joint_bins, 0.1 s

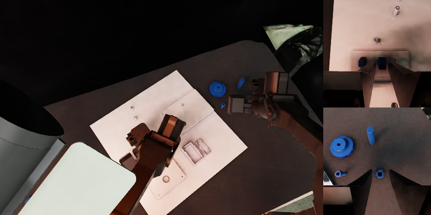R joints -24 98 54 -14 0 0, 367 -411 49, 48 -21 -85, -40 -92 0, 32. L joints -46 123 87 -42 -22 -60, 356 -27 29, 41 12 -90, 27 -96 0, 21. Camera 151 -6 778, 39 -14 -91, -36 -93 -1

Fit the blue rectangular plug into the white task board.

128 128 128 128 128 128 94 128 129 128 128 128 128 65
